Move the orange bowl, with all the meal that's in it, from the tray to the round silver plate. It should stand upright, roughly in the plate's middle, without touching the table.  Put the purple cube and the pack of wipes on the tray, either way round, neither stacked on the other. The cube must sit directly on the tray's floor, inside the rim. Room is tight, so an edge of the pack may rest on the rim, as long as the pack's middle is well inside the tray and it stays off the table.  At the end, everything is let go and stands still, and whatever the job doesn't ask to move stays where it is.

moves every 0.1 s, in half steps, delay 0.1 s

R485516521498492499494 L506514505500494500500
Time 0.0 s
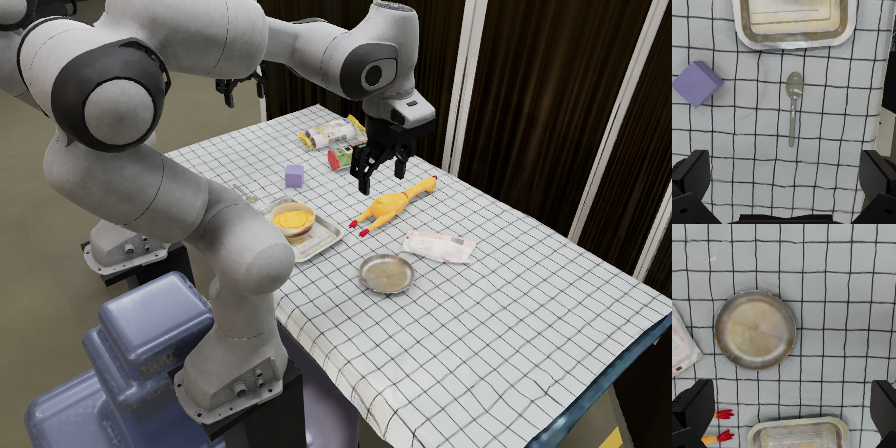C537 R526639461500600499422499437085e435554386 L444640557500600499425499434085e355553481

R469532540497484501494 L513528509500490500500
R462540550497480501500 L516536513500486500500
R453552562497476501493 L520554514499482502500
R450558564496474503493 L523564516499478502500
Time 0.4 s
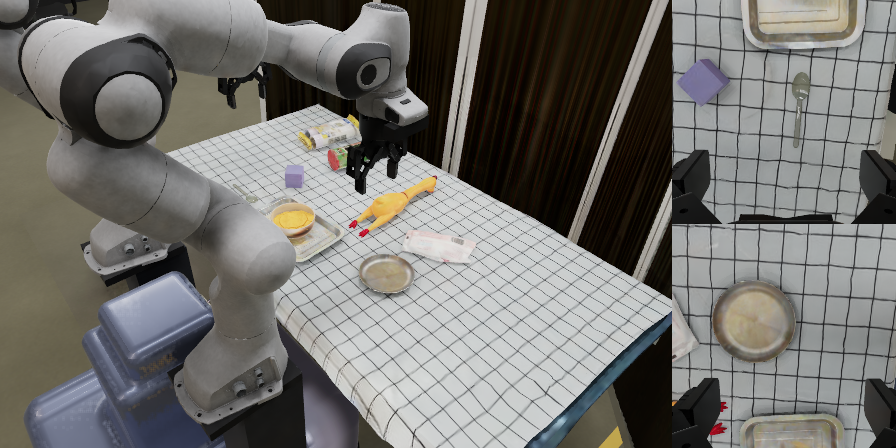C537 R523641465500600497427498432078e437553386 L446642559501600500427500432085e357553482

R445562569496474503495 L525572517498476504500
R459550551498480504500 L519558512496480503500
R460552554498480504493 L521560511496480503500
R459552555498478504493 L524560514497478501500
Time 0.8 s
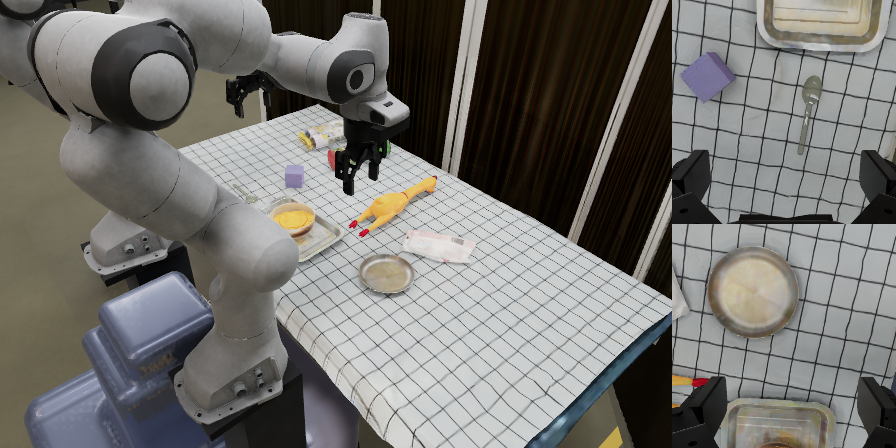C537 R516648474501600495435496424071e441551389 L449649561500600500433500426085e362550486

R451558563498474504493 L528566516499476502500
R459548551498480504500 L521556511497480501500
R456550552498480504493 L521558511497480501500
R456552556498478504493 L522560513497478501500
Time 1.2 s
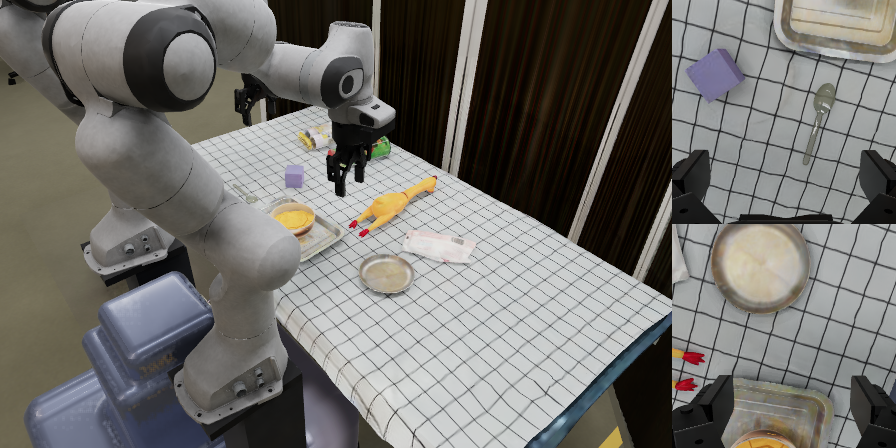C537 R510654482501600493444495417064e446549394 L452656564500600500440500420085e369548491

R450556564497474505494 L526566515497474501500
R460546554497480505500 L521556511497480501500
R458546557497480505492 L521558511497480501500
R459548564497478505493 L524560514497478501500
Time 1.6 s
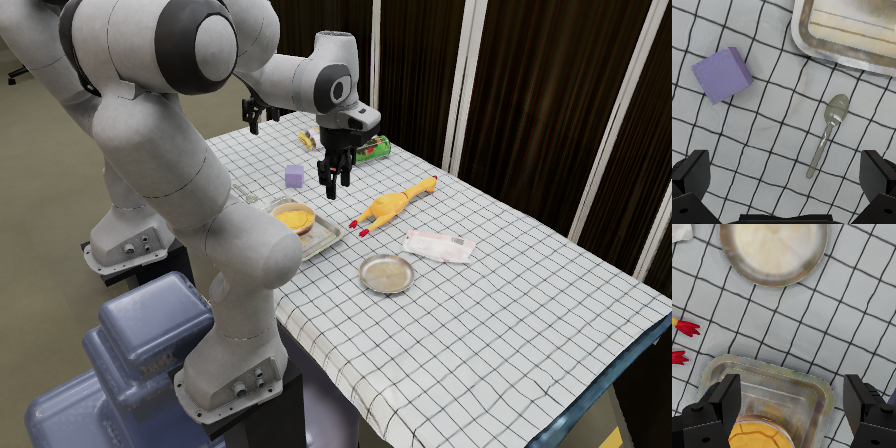C537 R504661489502600491454493412056e450547399 L455663566500600500447500415085e375546496

R453552572496474504500 L530564517497476501500
R462544559497480505500 L524554514497480501500
R461548561495478506493 L526556515497480501495
R460550563495478506493 L530558517497478501495
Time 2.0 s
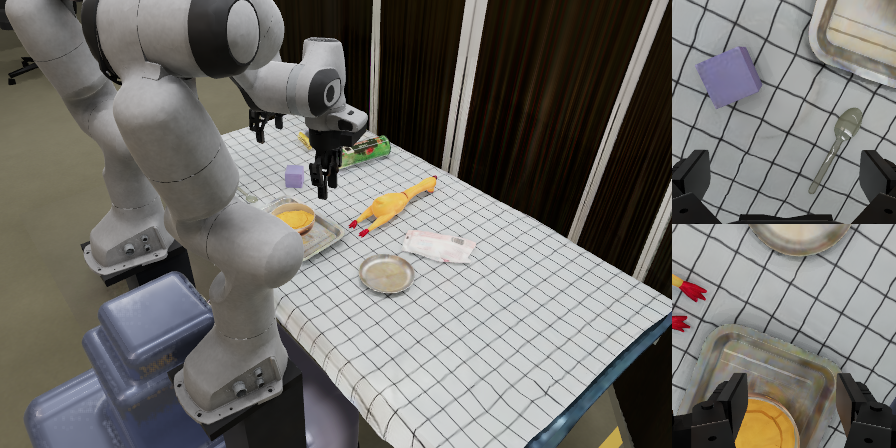C537 R498667497502599490463492407048e455546407 L457670567500600500455500411084e381546501

R455554572496474504500 L532562521497476501500
R464544558496480504500 L528552516497480501500
R464548558494478504493 L529556519497480501500
R464550563495476502493 L530560520499478502500
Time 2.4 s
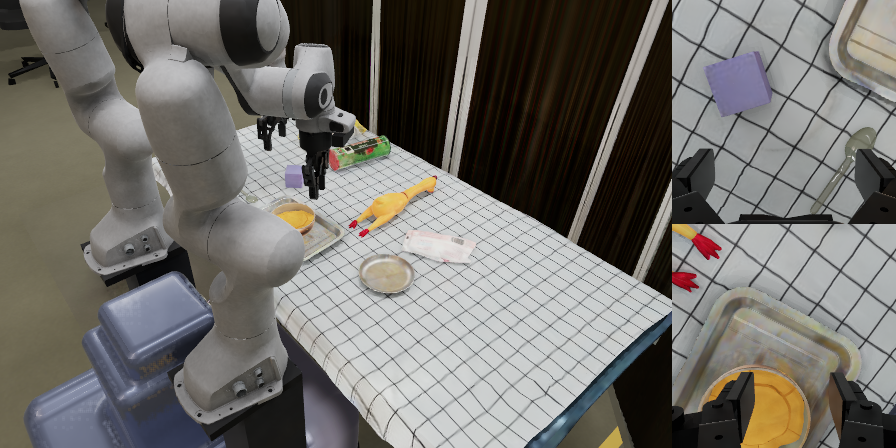C537 R491672505501599488473489404041e460546417 L460677569501600500464500407080e387546507

R461556570495472502500 L531566522499476502500
R467546557496478503500 L526556520499482502500
R463550560496478504493 L526558520499482502500
R463552564496476504493 L527560522499480502500
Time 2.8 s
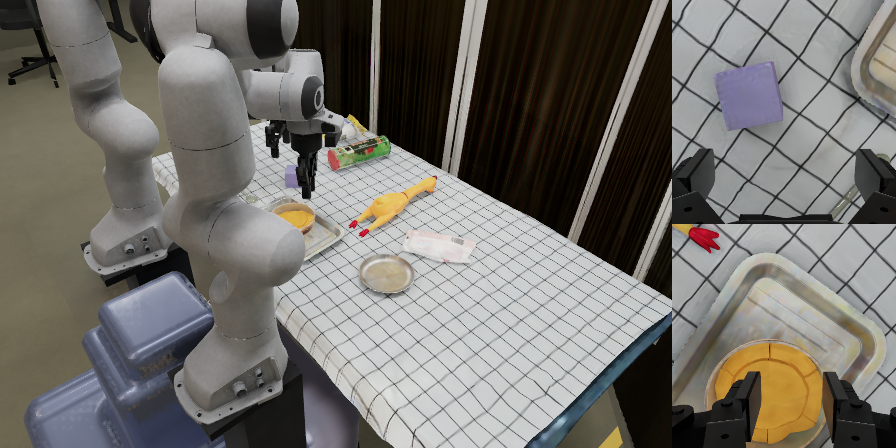C537 R485678513501599487484487402034e464548426 L464683571501600500473500404080e393547513

R462554568494474504500 L529562523501478503500
R466548559496478503500 L525556521501482503500
R469546554496480503493 L524554519498484504500
R474542547496484503493 L521548517499486502500
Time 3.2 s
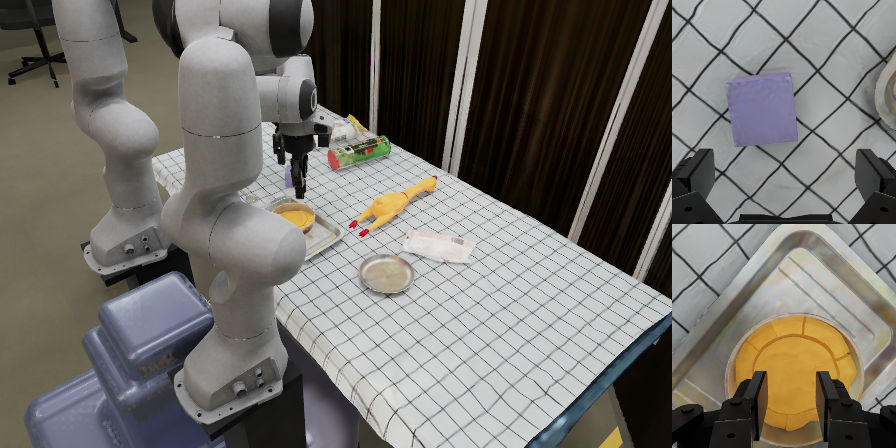C537 R480684521501599485495485401027e469550436 L466690574501600500482500402080e399549519

R477536542496484503500 L519544516499488502500
R480532539496486503500 L517538515501488503500
R483528534497488501500 L513534513501490503500
R487524527497490501500 L512530513501492503500
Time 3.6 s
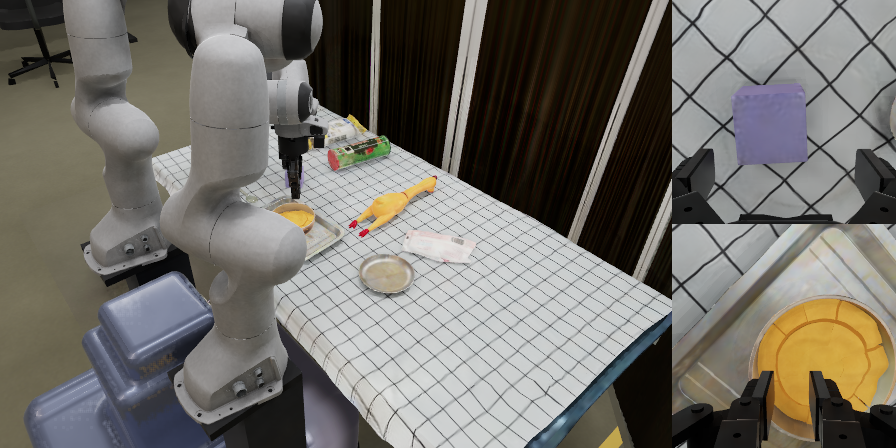C537 R476688526501599484501484401021e471553442 L469694575501600500487500401080e403551523

R487520522497490501500 L510528512500492500500
R487518521497490501500 L510526512500492500500
R488518519497490501500 L508526511500492500500
R489518517497490501500 L508526511501492503500
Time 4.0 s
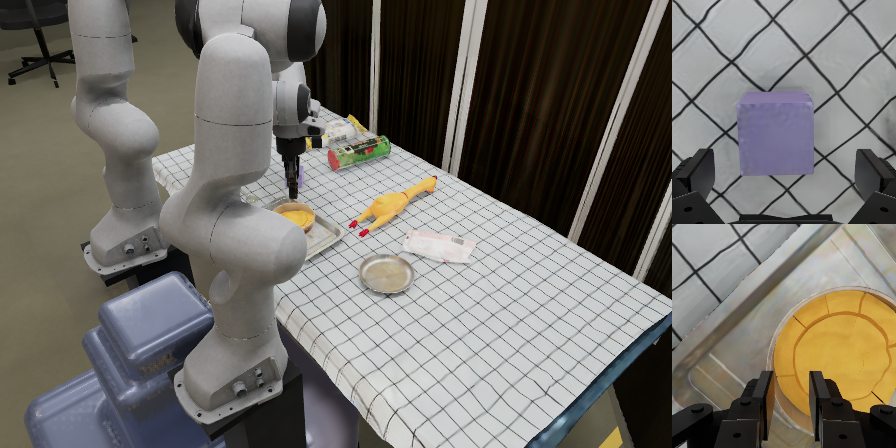C537 R474690529501599483505483402021e472555446 L470696576501600500490500401080e405552525

R493516514497492501500 L506524510501494503500
R496512509498494499500 L506520510
R497510505 L504518509
R498508504 L503514508
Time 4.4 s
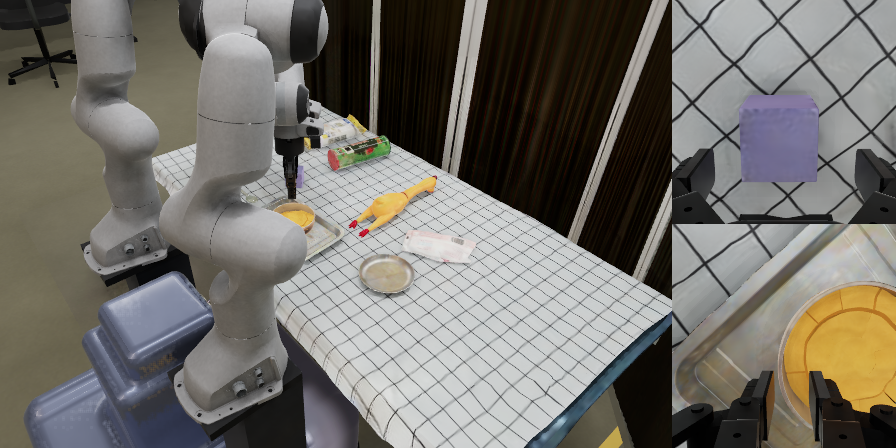C537 R473692530501599483507483402021e473556447 L470698576500600500492500400080e406553527

R498506504 L503514508
R498506504 L501514507
R498506504 L502512505
R499506502 L504510502
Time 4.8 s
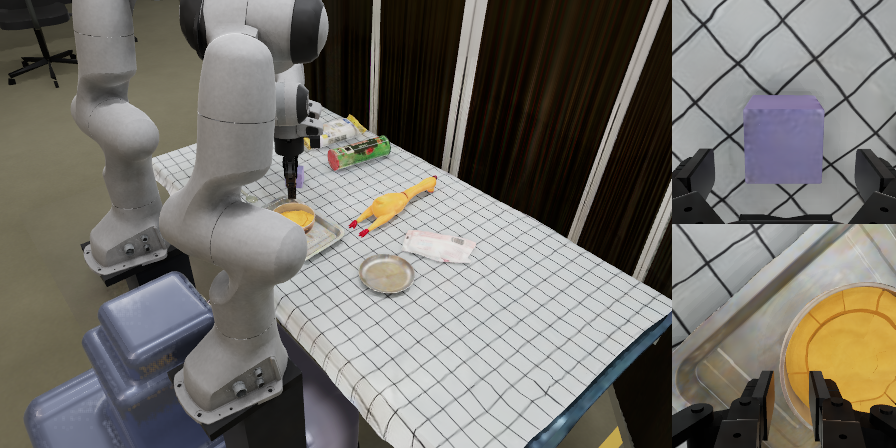C537 R473692531502599483508483402021e473556448 L470698577500600500492500400080e407553527

L504506500
hold
hold
hold
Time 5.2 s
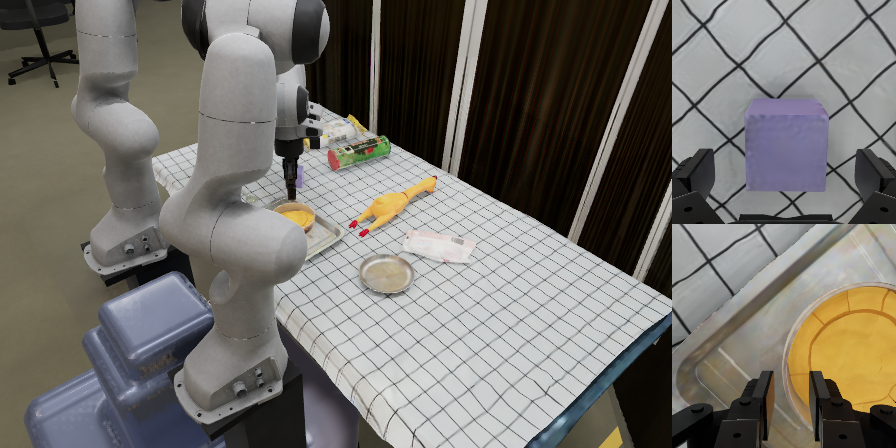C537 R473693531502598483509483402021e473557449 L471700577500600500493500400080e408554528

L498496499
L496496500
L496498500
L496498498
L498498499
L498498499
L498498499
R504510500500508500500 L499510497
R508522502500514500500 L499522497
R513536502502516501500 L500534496
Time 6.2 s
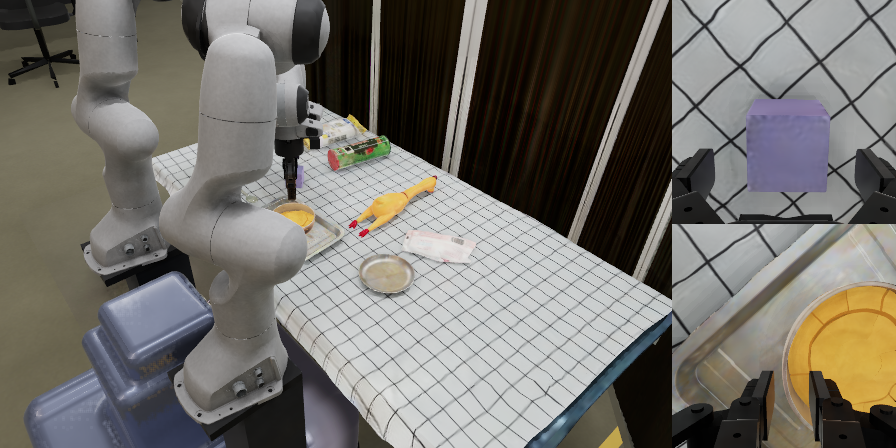C537 R473693531502598482507482402021e473557449 L471700577500600500493500400080e408554529

R514546503502516501500 L498546495498502499500
R514546507504510502500 L498546495
R510542507504506502500 L497542496
R507532508 L498530499
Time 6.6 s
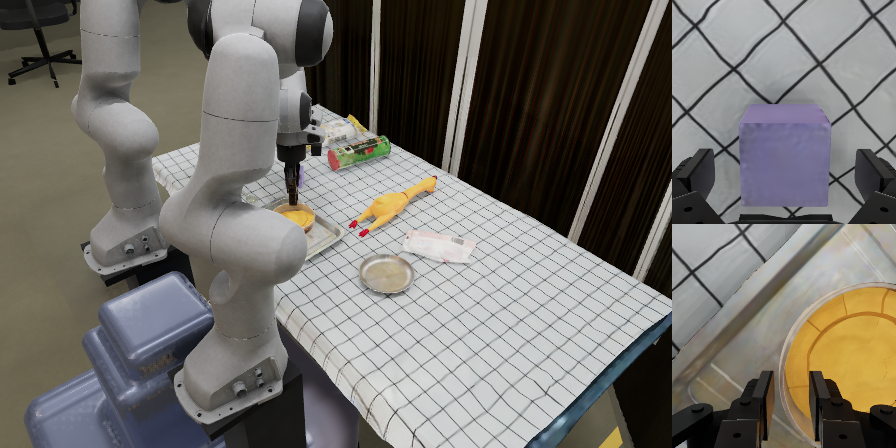C537 R474697530500598481501481402021e475558451 L471704577500600500492500400080e410556531

R504522509 L500518500
R505514512 L501510503
R505510512 L501506503
R506508510 L501506503
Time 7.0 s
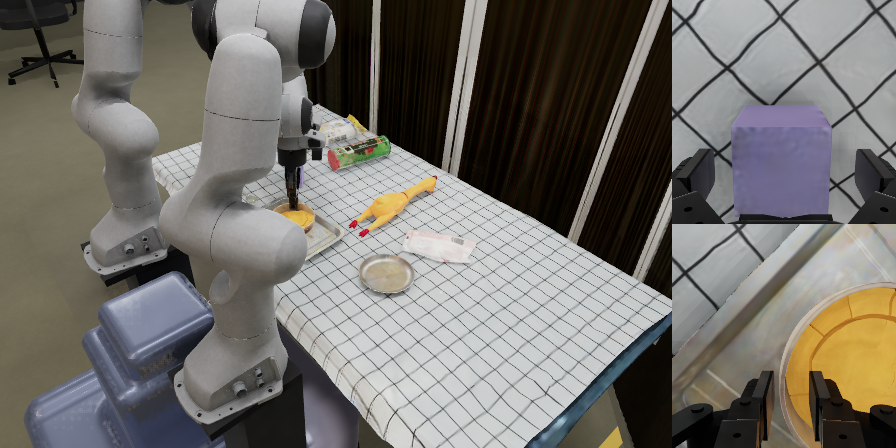C537 R474700530500598481500481402021e476560453 L471706576500600500492500400080e411557532

R506508510 L501506503
R506508510 L502506501
R505508507 L502506501
R503508504503500499479 L502504501500500500460
R502504501500500500479 L502502501500500500460
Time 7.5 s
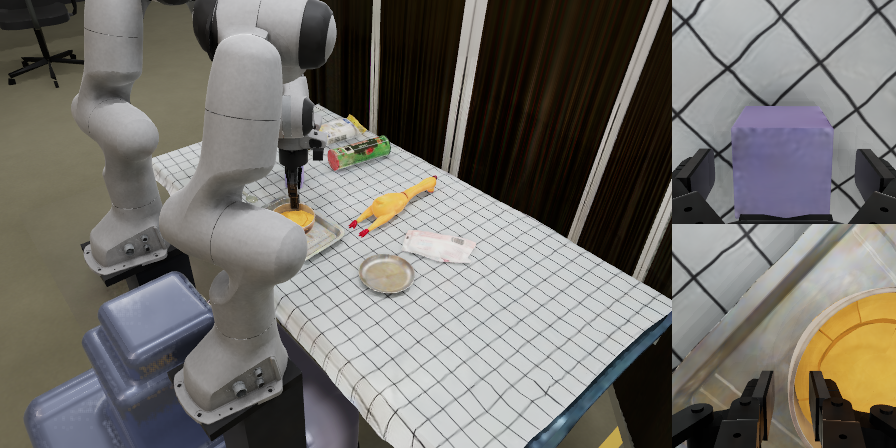C537 R475700531500598483500483402019e476560453 L471707576500600500492500400078e412557532

R498502499500500500483 L502500501500500500460
R498498499500500500493 L502500501500500500460
R498498499500500500495 L502500501500500500460
R498498499500500500495 L502500501500500500460
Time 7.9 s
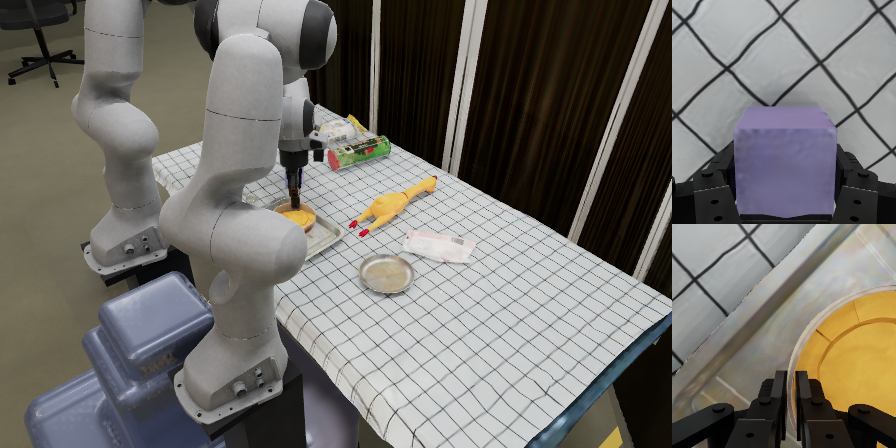C537 R475701531500599483500483401005e476560453 L471707577500600500492500400044e412557533

R498498499500500500495 L500500500500500500460
L500500500500500500460
L500500500500500500460
hold
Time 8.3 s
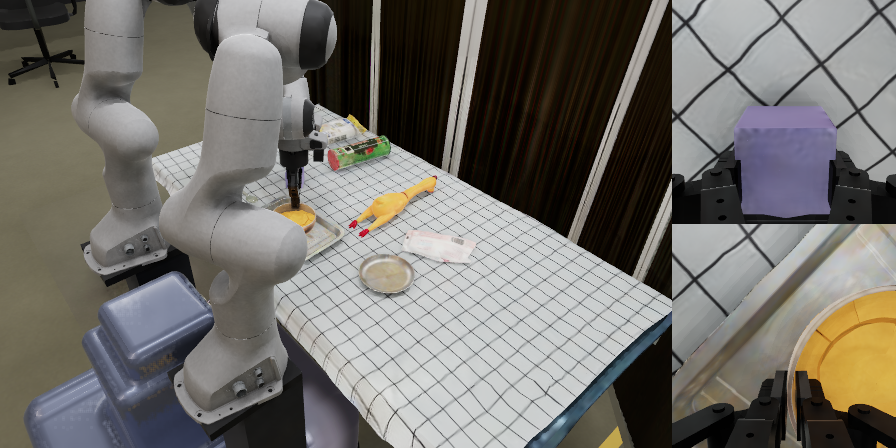C537 R475701531500599483500483401005e476560453 L471707577500600500492500400041e412557533

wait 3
R498468499
R498438499
R498440499
R510402489 L500472500
R519372476 L500446500
R541380458 L497418492500504500490
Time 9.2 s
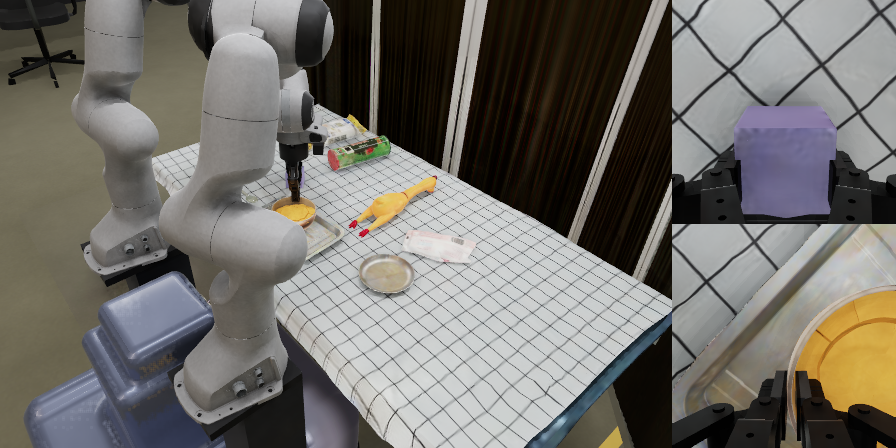C537 R476695532500599484499484401005e474558450 L471707577500600500492500400041e411557532

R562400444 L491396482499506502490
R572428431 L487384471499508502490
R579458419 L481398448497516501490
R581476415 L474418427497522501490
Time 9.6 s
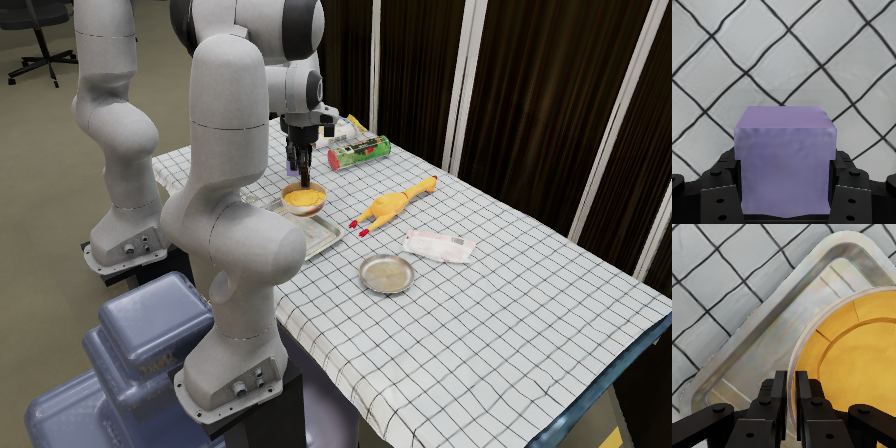C537 R484682528501599484499484401005e472552440 L472696578500600502489502401041e406553526

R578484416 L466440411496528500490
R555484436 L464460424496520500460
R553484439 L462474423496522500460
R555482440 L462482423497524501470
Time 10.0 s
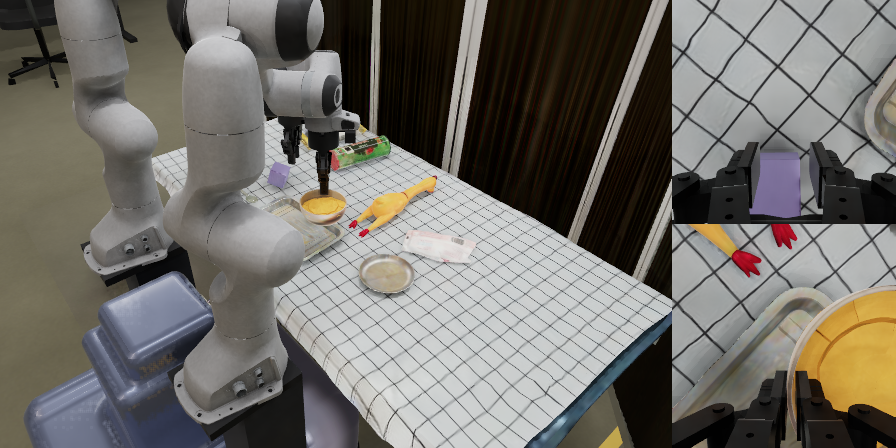C537 R496681519501598482499482402005e472551435 L472688570500600502477502403025e400549518

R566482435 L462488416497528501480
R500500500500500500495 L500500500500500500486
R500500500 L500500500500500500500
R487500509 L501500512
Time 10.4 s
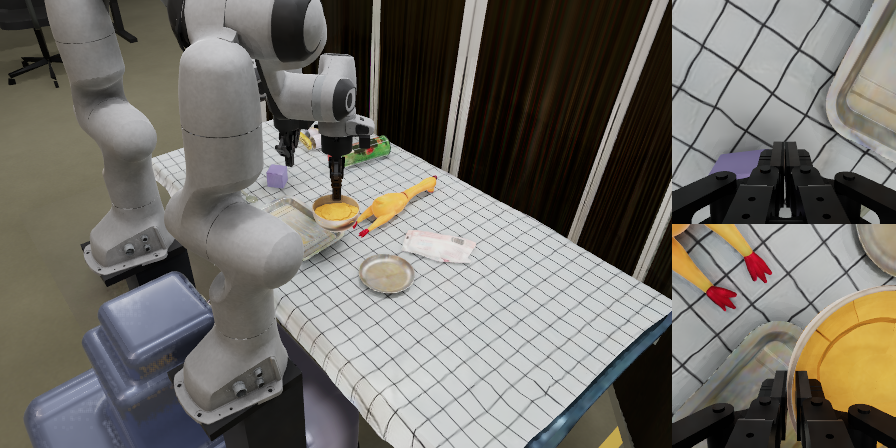C537 R503681514500598482498482402005e472550433 L470687563500600501468501405001e397548514

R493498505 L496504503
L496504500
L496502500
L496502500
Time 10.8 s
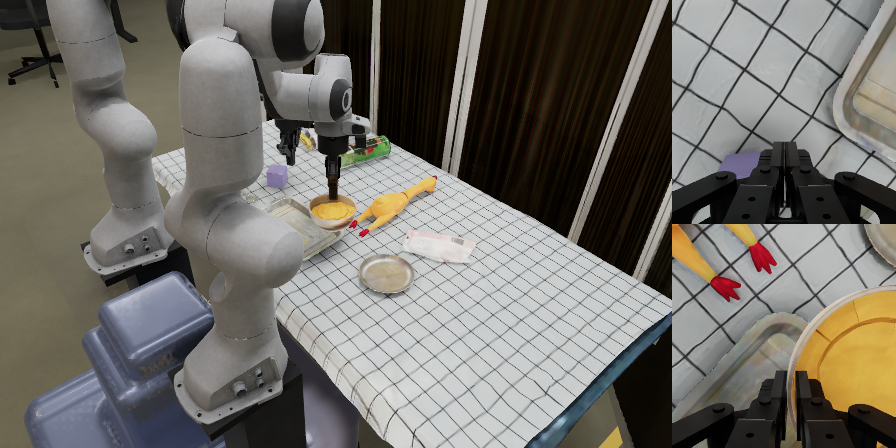C537 R501682514500598482499482402005e472550433 L470687564500600501468501405001e397548515

R502498501 L495502502
R526498484 L487502509500498500514
R548498466 L479502519500498500512
R570498450 L471500526500498500532
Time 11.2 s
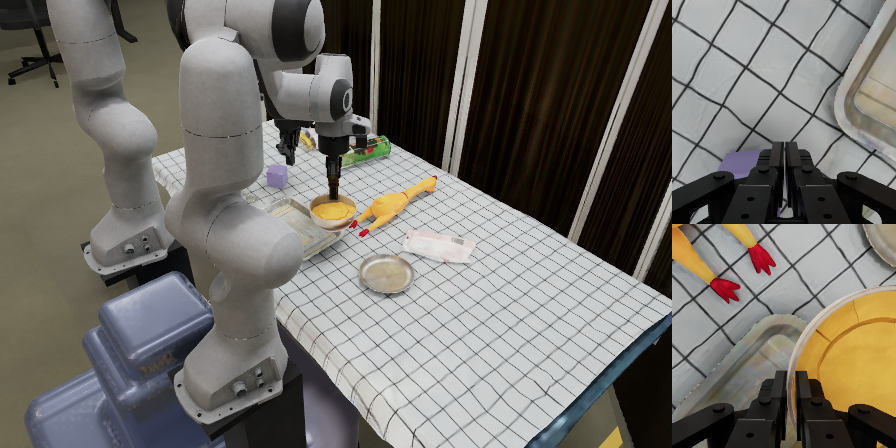C537 R502682514500598482498482402005e473550433 L470687565500600501469501405007e397548515

R581498436 L465500530499498502523
R582496429 L462500530497498501521
R580494426502494501495 L457504532497496501538
R575490426503492499495 L454506533497496501529
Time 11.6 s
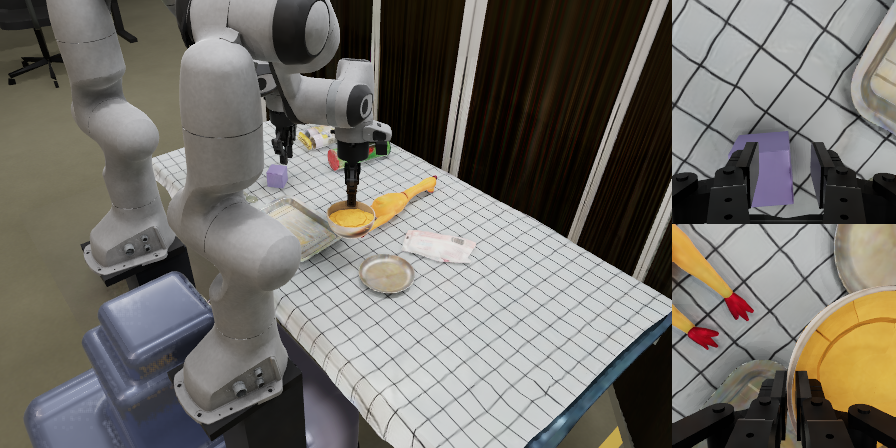C537 R514683507499598481496481402005e475550432 L466687570500600501471501404033e397548516

R570488428503492499495 L453508530497496501526
R567500428503492499495 L456520525497498501535
R564512431503494499495 L463532520497498501526
R557520435503494499495 L468538515498498499517
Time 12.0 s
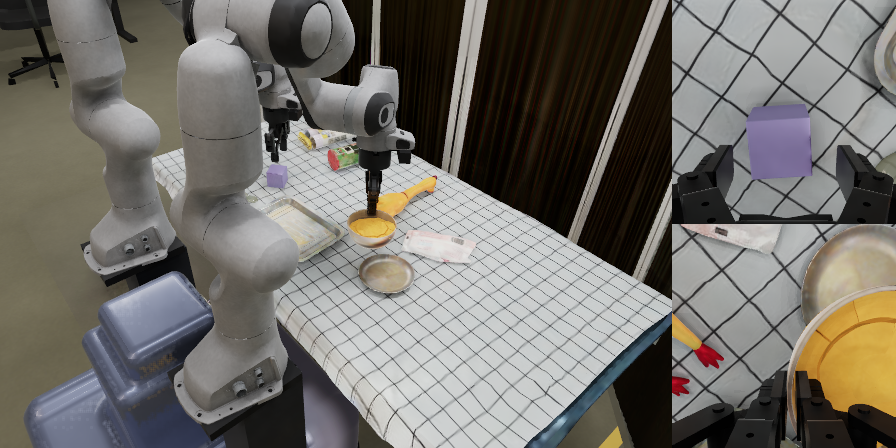C537 R526683499498598482497482402005e477550429 L461689575499600500473500404064e396548518

R538516450501494498495 L478532509498500499508
R521526466501494498495 L485532504
R510534480501492498495 L488528501
R503542486500492500495 L492526498
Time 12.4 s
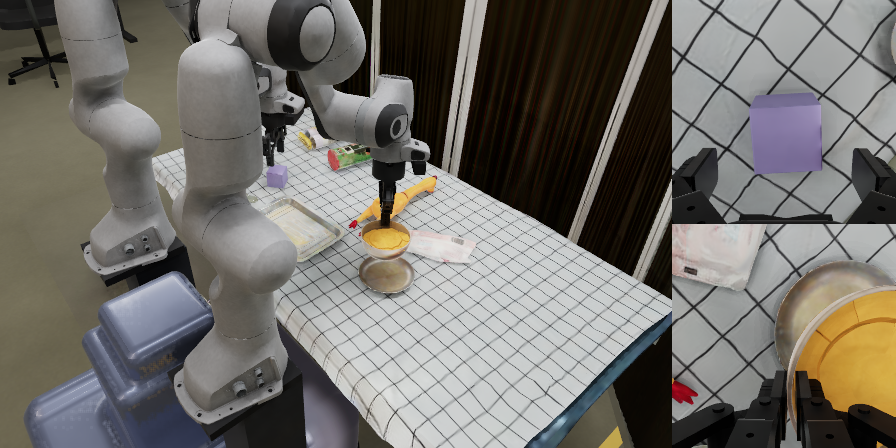C537 R533686493499599483497483402005e478550429 L458693577499600499474499403076e398549521

R502542487500494500495 L491522500
R504538487 L491520500
R507532486 L491516500
R509526487 L491514500
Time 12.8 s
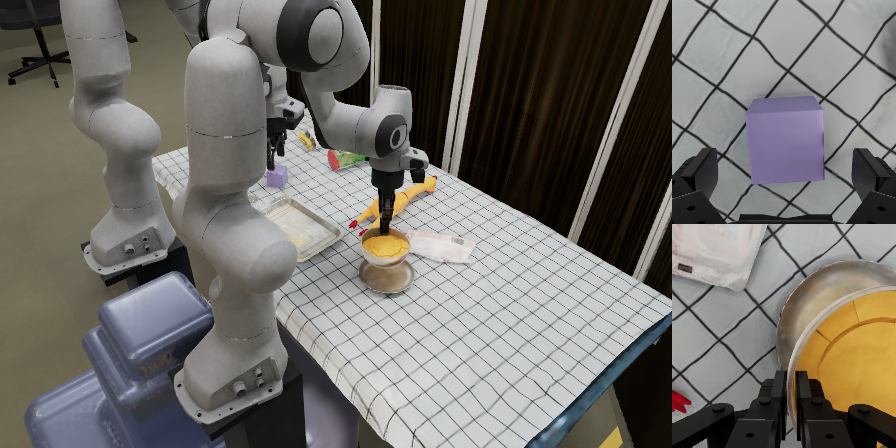C537 R532691492499599483499483401005e481551431 L458697577500600499474499403076e400550524

R507524486 L490512502
R506522487 L490512502
R506520487 L490510502
R504514487 L491508500
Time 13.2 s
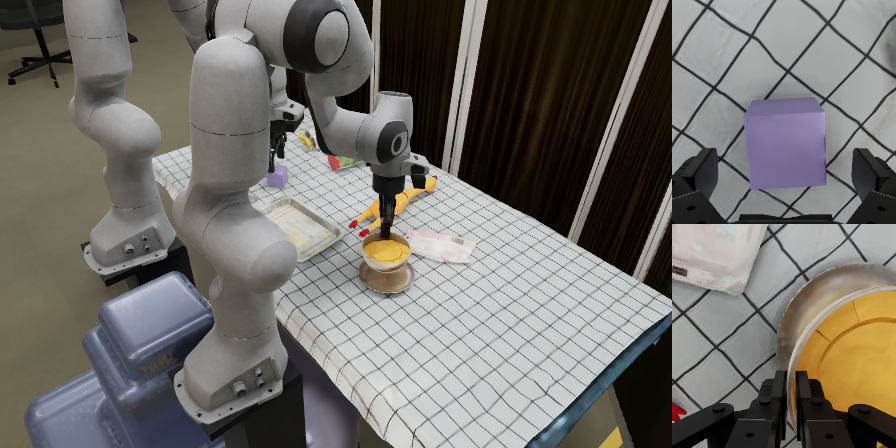C537 R533694492499599483499483401005e483552433 L458699577500600499474499403076e401551525

R504510488 L493504501
R504506488 L493502501
R504504488 L493500501
R504502488 L493500501
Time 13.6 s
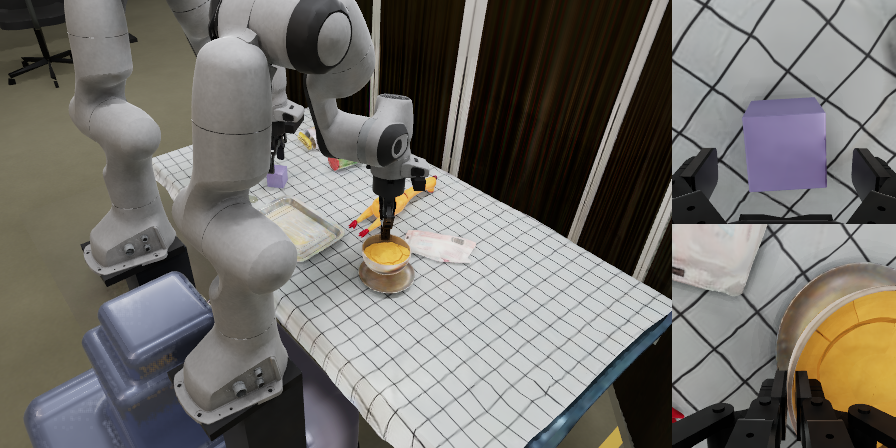C537 R533695492499599483499483401005e484552433 L458699577500600499474499403076e402551525

R504502488 L493500501
R503502490 L494500499
R499502493 L495500497
L497500496
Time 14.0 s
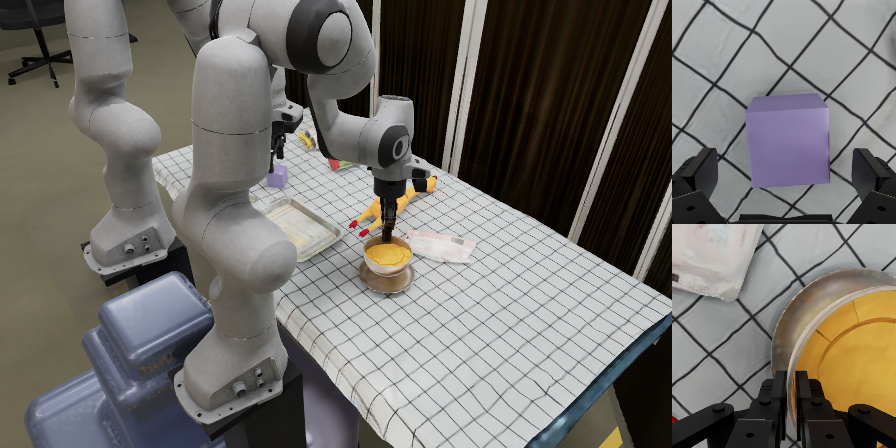C537 R534696491500599483499483401005e484552433 L457699578500600499474499404076e402551525

hold
R496498503
R499496502
hold
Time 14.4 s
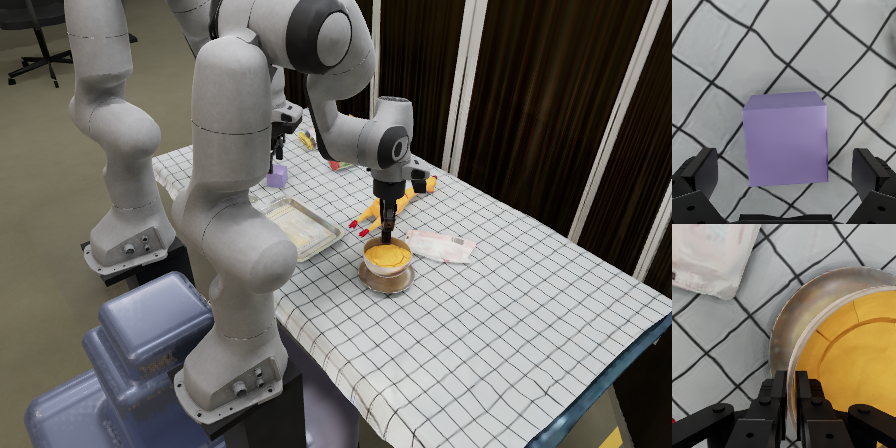C537 R533696490500599483500483401005e484552433 L457700577500600499474499404076e402551525

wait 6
R500508500 L503516499500494500500
R501518498 L504536497500490500500
R502526496 L504548496500486500500
R502532496 L507556495499484502500
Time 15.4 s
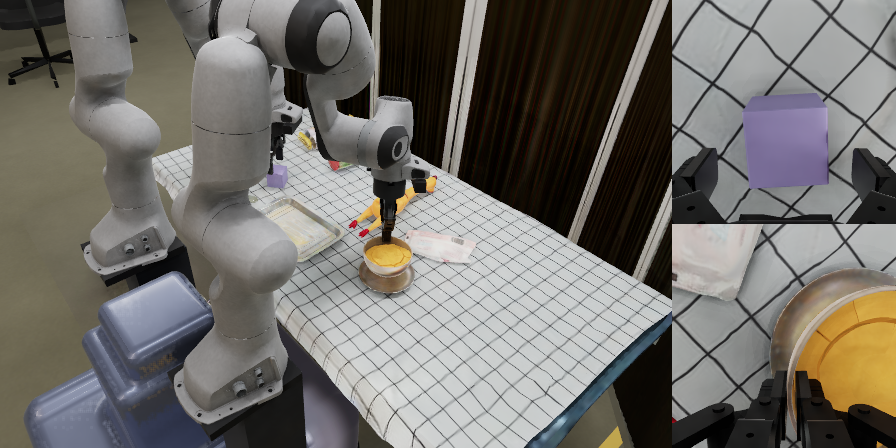C537 R534696490500599483500483401005e484552433 L457701577500600500475500403076e402551526

R502534496 L508554497499488502500
R501534498 L507548499499492502500
R500528500 L508534502499494502500
R499522502 L509524504
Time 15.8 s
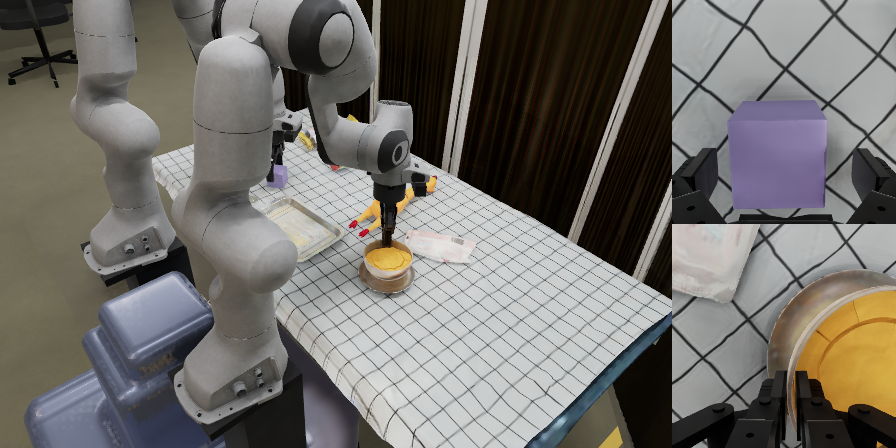C537 R534698490500599484500484401005e485553434 L457706576500600500478500402076e405553529

R499518502 L510516507
R501516503 L510512507
R501516503499502502515 L510512507500496500460
R501514503497502501515 L510512507500496500460
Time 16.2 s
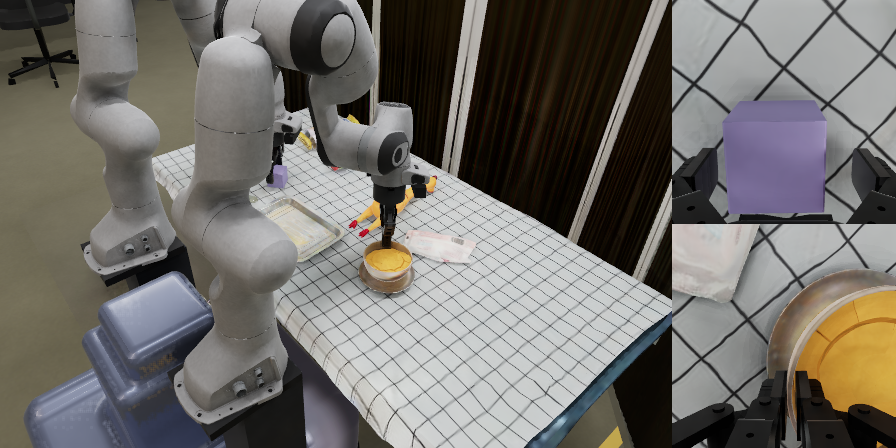C537 R534699490500599483501483401006e485553434 L456707576500600500479500402075e406554530

R501512503497502501513 L511512505500496500460
R503510504 L509512504499498502460
R503508504 L505508503499498502460
R501506503 L504504502500500500460
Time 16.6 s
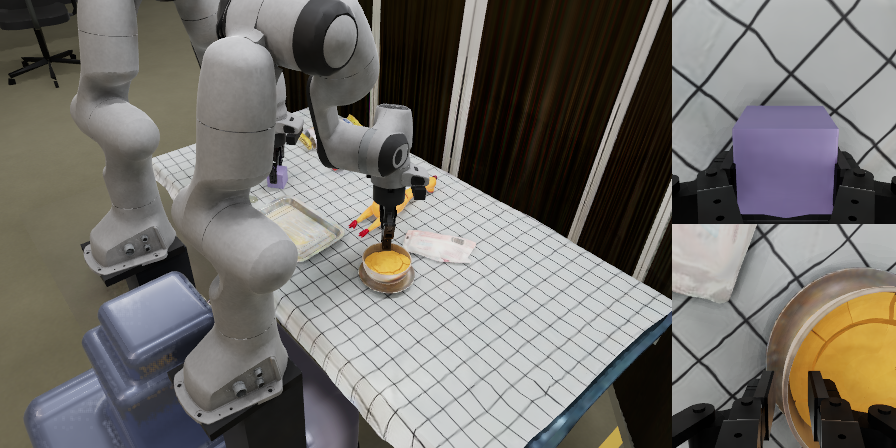C537 R534700490500599483500483401020e486554435 L458708577500600500480500402043e407555531

L500502500498500499460
L498502499498500499460
L498502499498500499460
hold
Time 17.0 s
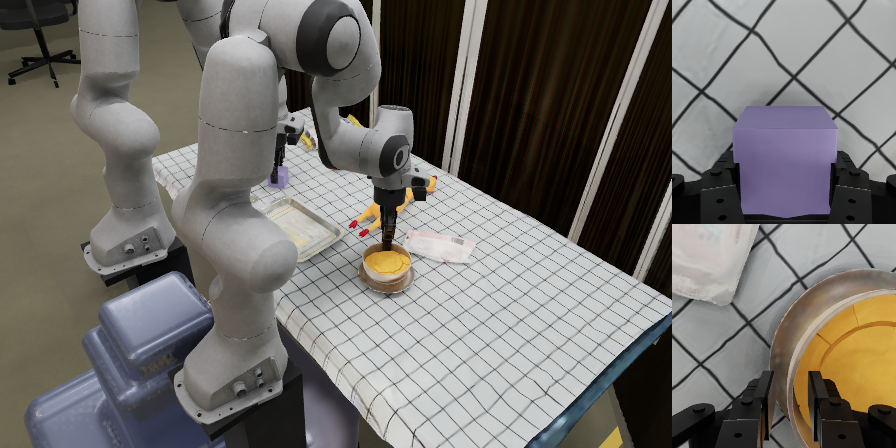C537 R534701490500598483500483402020e487554436 L458708577500600500480500402041e408555531

hold
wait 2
R497482501 L498472499
R498466504 L498444499
R502440510 L498402486499506502490
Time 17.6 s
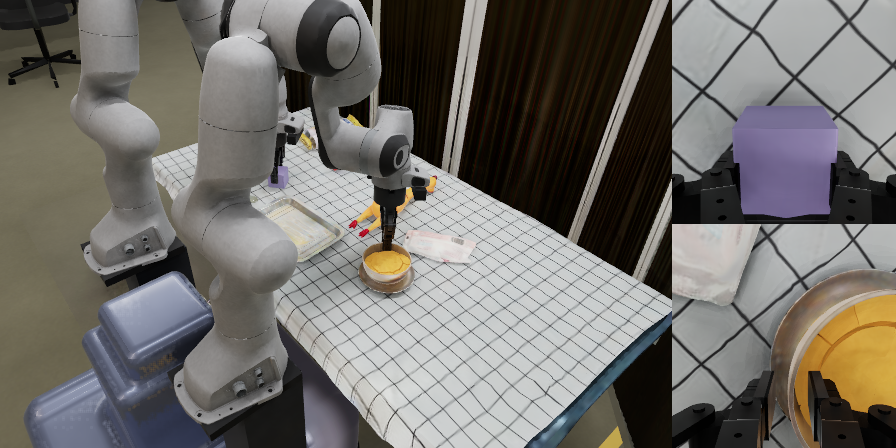C537 R534701490500598482500482402020e486554436 L458708577500600500481500402041e407554531

R505418516500502500500 L498362472502510501490
R516420526502508501518 L499366444502520501490
R522432536501512503518 L496386419503528499490
R524452537500516504514 L486416403503532499490
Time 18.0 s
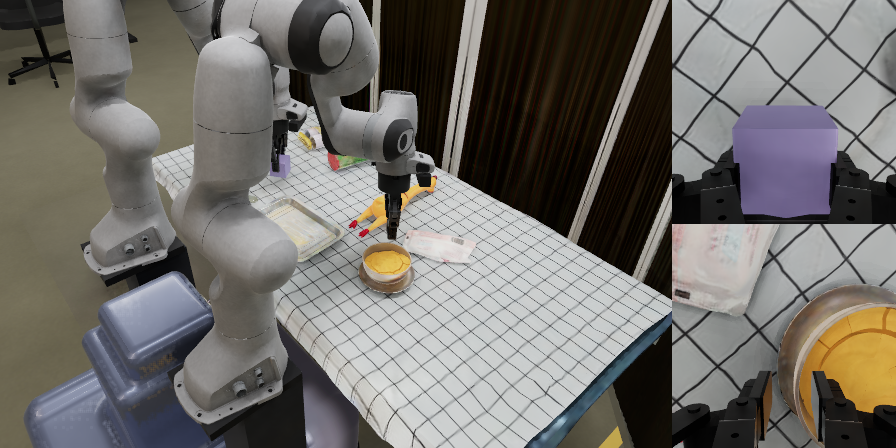C537 R537692493501598481498481402028e484553434 L460696575500600499476499403041e401550523

R529474541499518506523 L481448390502534501490
R536490545499520506517 L479468385502536501490
R538504546497520505513 L480478392500536500490
R543512548496522507521 L479480394500536500490
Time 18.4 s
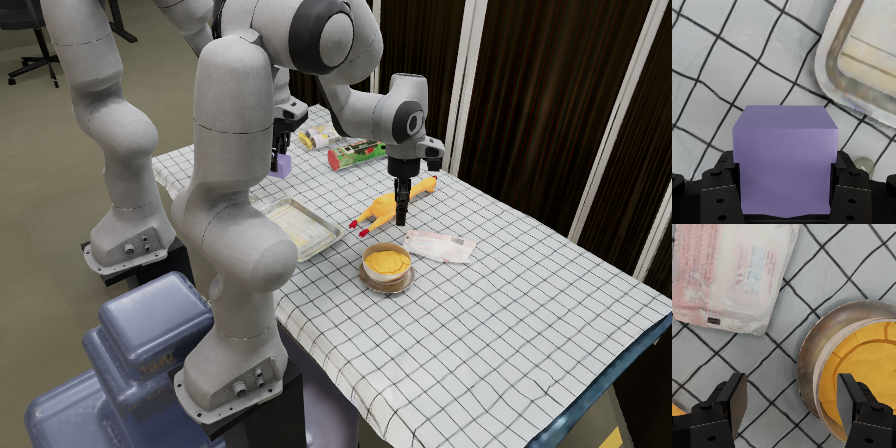C537 R543686498500598481490481402053e485553435 L461690561500600499460499409041e394547512

R546518550496522507517 L481480394503538499490
R547518548496520507513 L481478403503534499490
R544530547498520508516 L484488403504534497490
R537540543498518508511 L484500407504534497490
